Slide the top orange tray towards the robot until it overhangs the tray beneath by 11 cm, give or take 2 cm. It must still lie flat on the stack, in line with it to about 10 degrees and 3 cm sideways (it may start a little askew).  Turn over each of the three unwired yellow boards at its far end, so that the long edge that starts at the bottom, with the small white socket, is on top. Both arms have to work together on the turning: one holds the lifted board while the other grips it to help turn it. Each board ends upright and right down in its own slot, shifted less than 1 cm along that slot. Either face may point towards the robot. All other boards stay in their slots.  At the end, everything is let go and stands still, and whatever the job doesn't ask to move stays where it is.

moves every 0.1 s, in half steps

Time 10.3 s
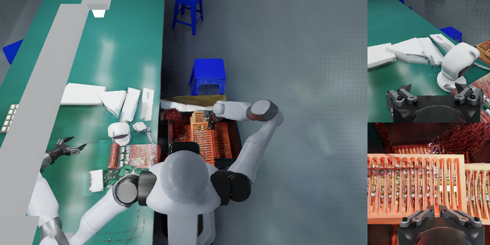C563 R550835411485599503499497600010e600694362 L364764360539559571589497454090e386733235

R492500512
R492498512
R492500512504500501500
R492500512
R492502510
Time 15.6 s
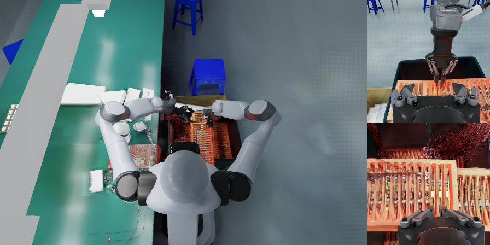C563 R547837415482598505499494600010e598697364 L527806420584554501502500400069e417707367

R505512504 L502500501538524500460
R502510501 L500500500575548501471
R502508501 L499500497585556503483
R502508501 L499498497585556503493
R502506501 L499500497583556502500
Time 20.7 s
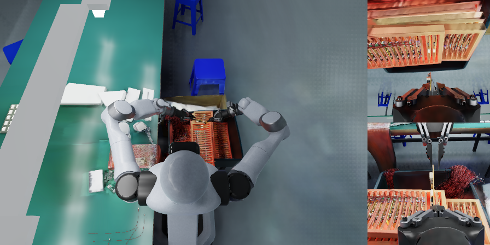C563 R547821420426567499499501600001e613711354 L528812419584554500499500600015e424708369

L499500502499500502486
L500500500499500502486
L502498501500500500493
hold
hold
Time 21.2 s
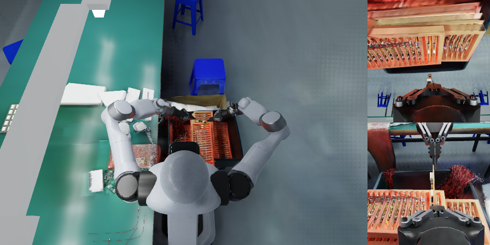C563 R547821420426567499499500600001e613711354 L528812419584555500499501600001e424708369

hold
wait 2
R498500499500500500520
R498500499500500500520
R498500499500500500515
hold
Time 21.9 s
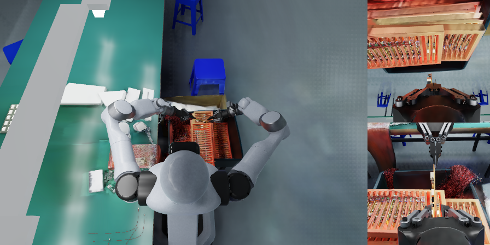C563 R547821420426567499499501600019e613711354 L528812420584555501499501600001e424708370

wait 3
R504496501
R506494500
R508494501
R508494501
R508494501
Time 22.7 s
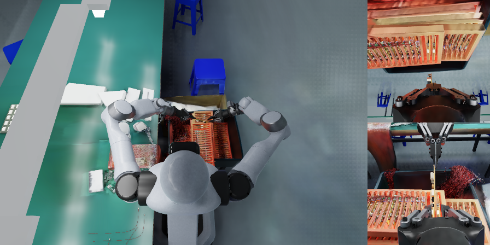C563 R548820420426567499499501600020e614710354 L528812420584555500499501600001e424708369

R510494501 L501500498484490499500
R510494501 L501500498468480500500
R510494501 L497500501465476499500
R510492501 L497498501465476499500
R508494501 L496502499466478500500
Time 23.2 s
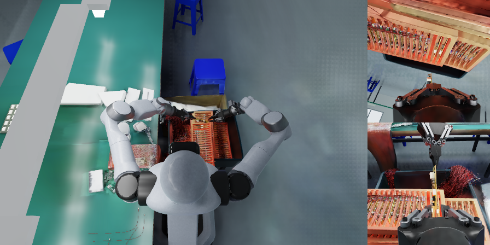C563 R550818420426567499499500600020e615709353 L528812420584555501481528594001e422710369

R506496500 L499500497446464499500
L499500497420448499500
L499500497415444497500
L500498500415446497500
L499500497415446497500e498502499
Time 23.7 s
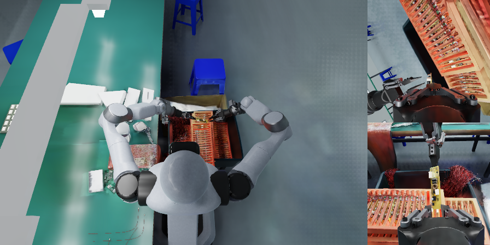C563 R550818420426568499499500600020e615709353 L528812419584554500449580533001e419713367

L499498502415444497500e504492501
L494504498415446502500
L497502497415446502500
L499498497414446499500
L499496497412444499500
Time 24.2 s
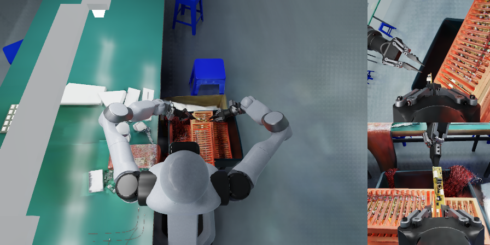C563 R550818420426567499499500600020e615709353 L528812420584554501456569443001e419712368

L497498497408442499500
L497498497406440499500
L499498497404438498500
L499500496408442497500
L501498496452470499500
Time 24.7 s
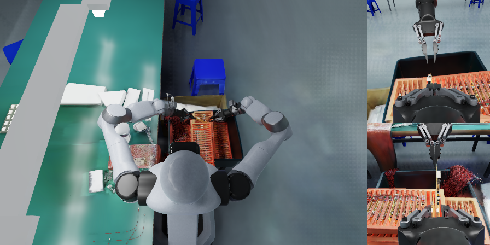C563 R550818420426567499499500600020e615709353 L528812419584555501500502400001e417714367

L500498500490494499500
hold
hold
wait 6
R494508500500502500493
R490514499499502502493
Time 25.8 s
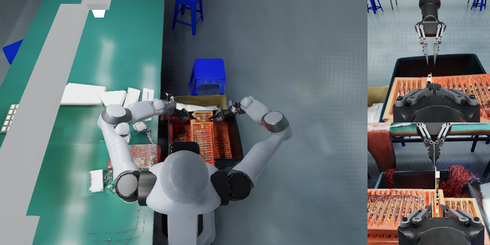C563 R550818420426567500500500600016e615709353 L528812419584554501501500400001e417715367

R489518496499500502495
R488520498
R487518502
R487520500499502502500 Le509486505
R489518501 Le511484506
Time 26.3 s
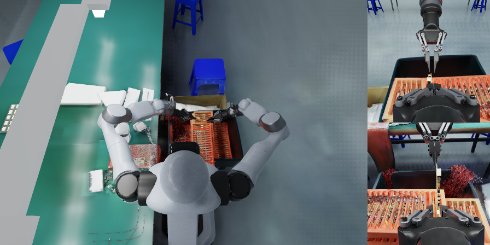C563 R547823419425566500500501600014e613712354 L528812419584554501501499400002e417714367

R490520499
R491510501
R496504501
R499502502500500500487
R499502502500500500487
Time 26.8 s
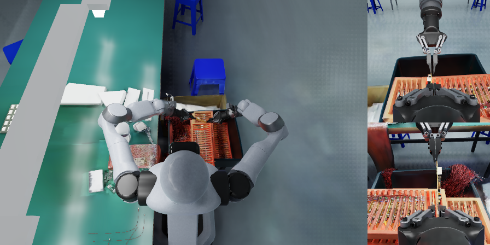C563 R546824420425566500500501600004e613714355 L528812419584554501501500400002e418713367

R497502501500500500494
hold
hold
hold
L500498500500500500529
L500498500500500500529
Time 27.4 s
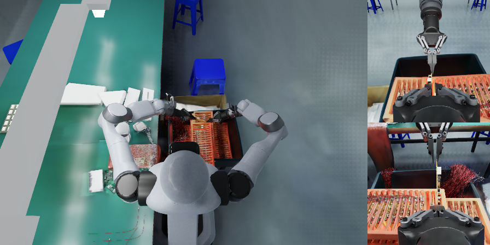C563 R546825420425566500500501600001e612714355 L528812419584554501501500400007e418713367

L500500500500500500522
L501502498500500500506
hold
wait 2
R502508501
R501516498
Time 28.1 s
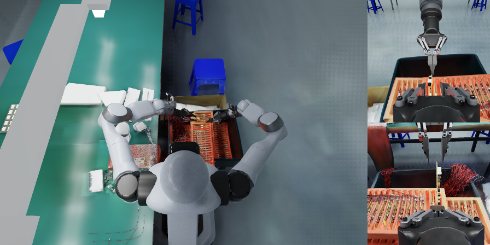C563 R546825420425566500500501600001e612714355 L528812419584554501502500400029e418713367

R499518497e489500509
R503514497500500494500e491488510 L498496499
R510512495501500490500 L497490501
R506504496501500492500 L495488503e504480501
R505508491500500494500 L494488504e504480501
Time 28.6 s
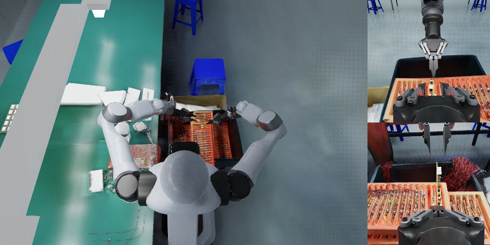C563 R547829418429570500501501600002e611713356 L528810419584554501502500400029e418711367

R506506494500500494500 L497492503
R507504492500500494499 L499490504
R506502494502500494499 L499490504
R506504494500500494499 L497490501
R506504494500500494499 L497490501
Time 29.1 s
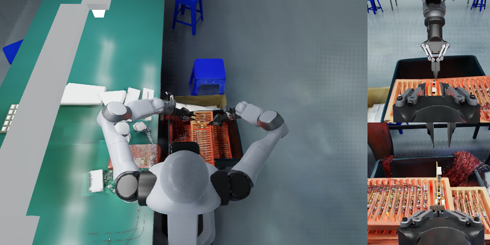C563 R548831417433574501501500600002e611710356 L528809419584554501501500400029e418709367

R506502496 L497492503
R504502495501500496500 L496492505
R508504496500500494499e494482504 L494490504
R506502494500500494499e494482504 L496488505
R506502494501498492500 L497490503
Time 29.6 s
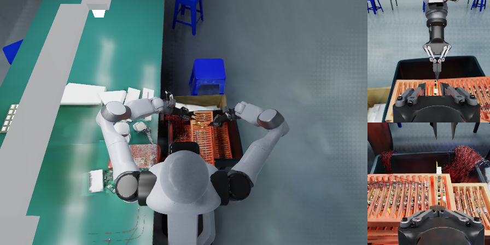C563 R549832416436577501501500600002e611707356 L527807420584554501501500400029e418708367

R504504493500498494499 L497490503
R504502495502500494499 L497490503
R503502497 L499492504538522500500
L499494504576548500500
L498498499585556503500
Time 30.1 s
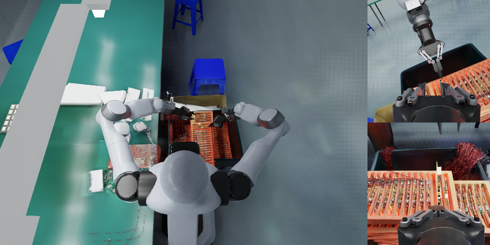C563 R550833415439579501501499600002e611706356 L527806420584554501479536409029e418706367

L497498503585554503500
L497496501584556500500
L500498500584556500500e490512497
L499498504548530501500e487514496
L501494504517508499500
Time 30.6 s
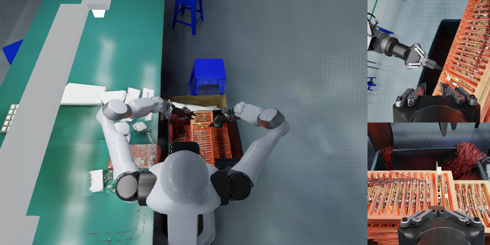C563 R550833415439579501501499600002e611706356 L527806420584555501450577460029e419705368

L501496504
hold
L499498504
L499498504
L499498504
L499498504
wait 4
R500506500 L500500500538526500500
R498512499 L500500500574550499500
R498512499 L500500500549532499500
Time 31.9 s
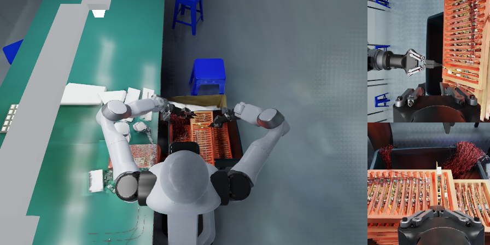C563 R551834415439580501501499600002e611706356 L527806420584554501446584495029e419706368

R499510497 L501500498552534500500
R498510499 L501500498578550500500
R497508495499500497499 L503498497580554501500
R497504491 L501502496573548503500
R496502492 L503500499550534502500
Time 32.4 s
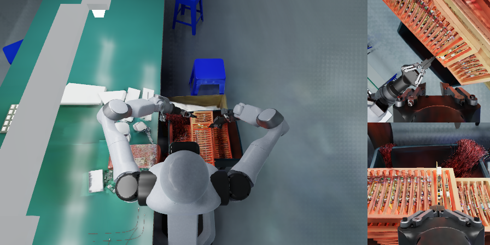C563 R550835414440580501501499600002e610706357 L527806421584554501459563566029e420704368

R497502495501500492499 L499502496554538501500
R497502495498500487500 L501502498578552500500
R491502495499498483499 L500502500577550502500
R490508497501498479499 L501502498568544503500e527476507
R489506494499498483499 L501500498554536501500
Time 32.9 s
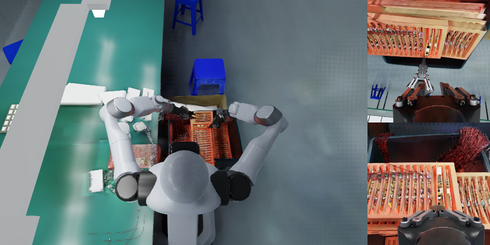C563 R551837414451587502502499600002e607702359 L527805421584554501492511599029e424701369

R491506495499498483499 L499502496523518501500
R495508496499498479499 L498504499
R491506495499498479499
R490506497499498477499 Le489508496
R492506498500500475499 Le485510495
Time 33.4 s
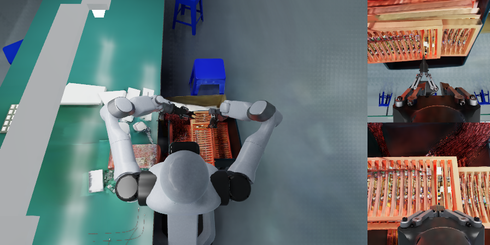C563 R550839414472596501501499600002e599697363 L527805420584555500500501600029e425701370

R490504499499500477499
R494504500498498480499
R496502501499498489499
R498502499
hold
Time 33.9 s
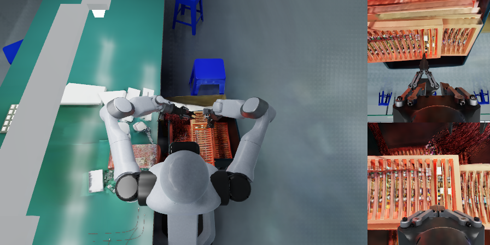C563 R549839414483598501501500600002e592694366 L527806420584555500500501600029e424702369

hold
hold
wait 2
R500500500500500500514
R500500500500500500509
R499500497500500500506
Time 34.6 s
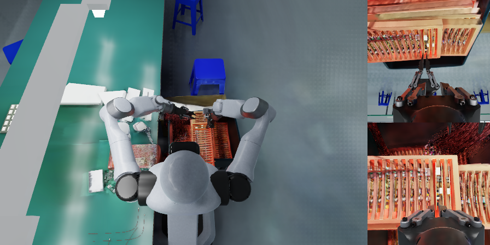C563 R549839415483598501501499600009e592694366 L527806420584555500500501600029e424702369

R499502496
R499502496
R499502496
R499490497
R499478497
R501480511
R501490517504500501500
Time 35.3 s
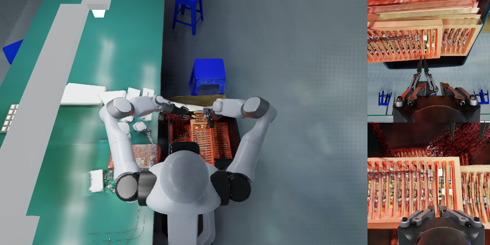C563 R548837413483598500501500600009e592693366 L527806420584555500500501600029e424702369

R498496518
R498496518506500500500
R498496518
R498496514
R497496516
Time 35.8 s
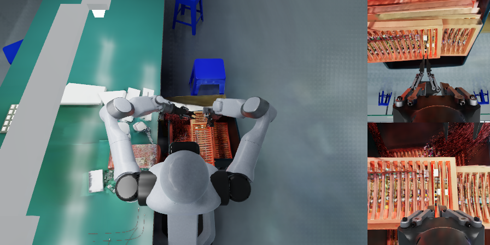C563 R548837416483598502501498600009e592693366 L527806420584555500500501600029e424702369

R496496518504500501500
R496496518
R498498518506500500500
R498498518
R497498516
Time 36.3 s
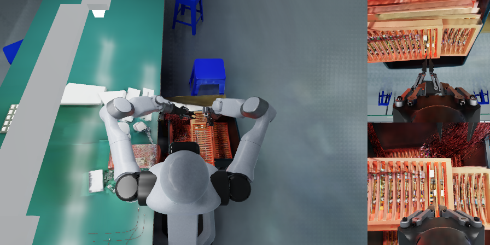C563 R548837418482598504500496600009e592693366 L527806420584555500500501600029e424702369

R498496514
R498496512
R498496508
R498496508
R499496508
R499496508
R499496508
R498498506
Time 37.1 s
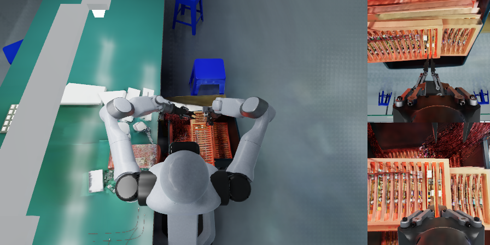C563 R548837419482598505501495600009e591694367 L527806420584555500500501600029e424702369

hold
hold
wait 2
R502504501502498501500
R502510501
R503512497
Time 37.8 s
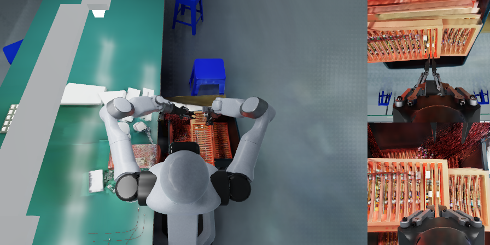C563 R547837420482598506500494600009e591694367 L527806420584555500500501600029e424702369

R503512497
R503510499
R503510499
R503508499 Le490506497
R503504499 Le490506497
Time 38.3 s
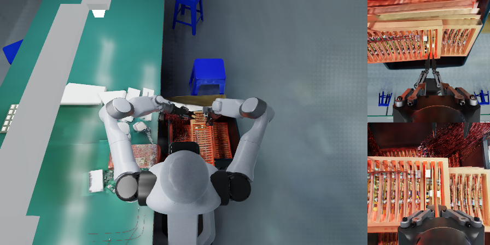C563 R548839420482598506500494600009e591695367 L527806420584555500500501600029e424702369

R501504498500500500491
R501502496500500500491
R501502496
R503502497
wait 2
R503490499
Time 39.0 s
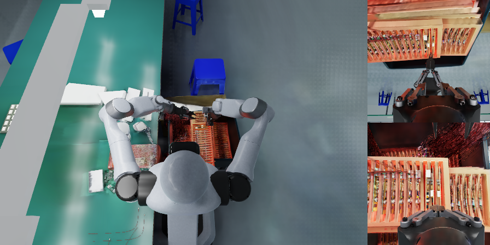C563 R548839420482598506500494600002e591695367 L527805420584555500500501600029e423703369

R501480498
R500472500499500502500
R497472501500500506500
R497472501499500515500
R497474501498500520500
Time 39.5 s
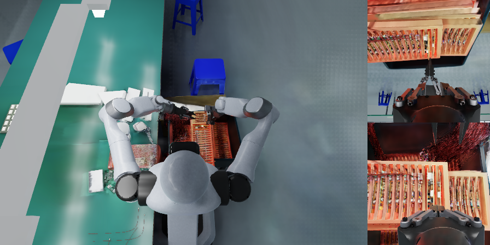C563 R548833419475597505499495600001e595693364 L527806420584555500500501600029e423703369

R501482504499500515500
R499482508500500519500
R495480503498500525500
R506484506498502520500
R501484504498500520500
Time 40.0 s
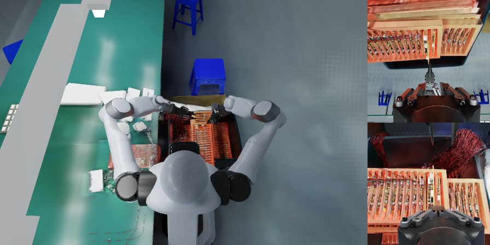C563 R547829419458591502499497600001e603695360 L527806420584555500500501600029e423703369

R498484506499500521500 Le490506497
R503488505500500519500 Le490506497
R499488504499500516500
R500488506499502515500
R500490506499502515500
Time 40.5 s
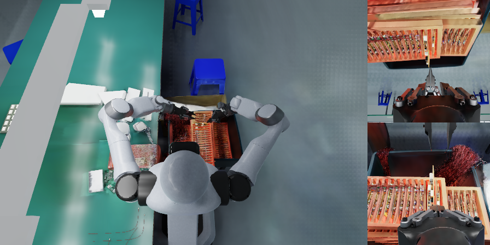C563 R547826419444583501500498600001e608700358 L527806420584555500499501600029e422703369

R501490504499500515500
R501490504499500515500
R501488504499500515500
R501494504499500508500
R500494506499500508500
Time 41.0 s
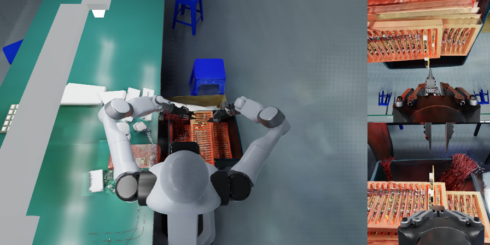C563 R547824419436577500499499600001e610703357 L527805420584555500500501600029e422703369

R497488503500500513500
R501490504499502515500
R503490505498502514500
R503490505500500513500
R502492507501500509500
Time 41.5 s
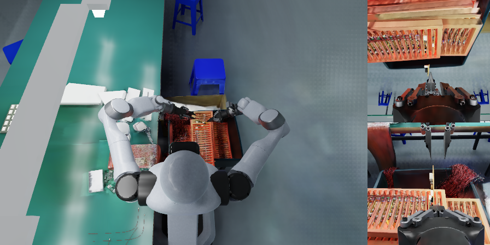C563 R547821419427568499499500600001e612708356 L527806420584555500500501600029e422704369

R501496504
R499498504
R499498504
R499498504
R497498503
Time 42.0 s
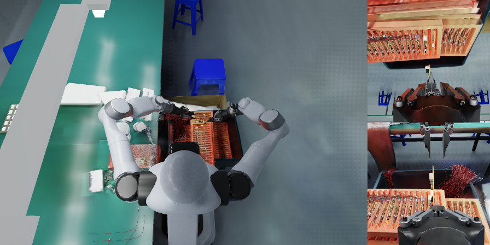C563 R547821420426568499499500600001e612709356 L527806420584555500500501600029e422704369

R497498501
hold
hold
L503508499500500500484
L504516499502500501485
L504514499502500501490
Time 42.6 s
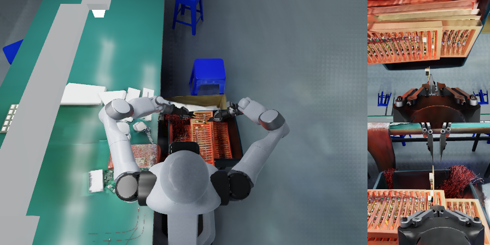C563 R547821420426567499499500600001e612709356 L527807420584555500499501600016e422704369

L505512497
L507514498
L508514496
L505512497
L504512499
